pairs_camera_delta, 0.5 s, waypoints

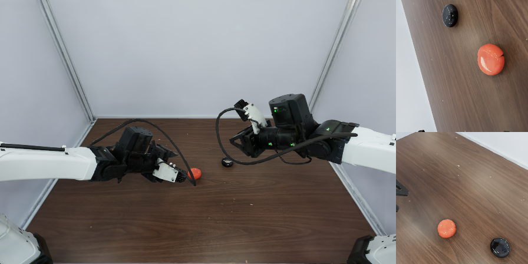R 117 18 611, -60 2 80, 71 -45 54, 38. L -90 103 693, 57 12 81, -33 94 10, 59. Camera 654, 0 -77 -63

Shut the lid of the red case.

done
